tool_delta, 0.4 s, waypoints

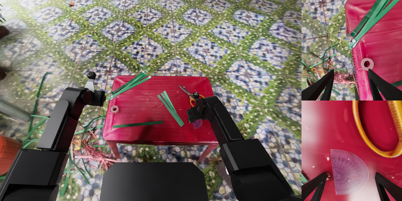R 251 667 276, 0 100 1, 98 0 21, 82. L -250 554 337, 8 87 49, 99 0 -17, 59. Base. Camera 680, 0 87 50, 100 0 0

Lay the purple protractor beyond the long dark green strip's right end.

R500500500500500500489 L500500500500500500501 B500500500
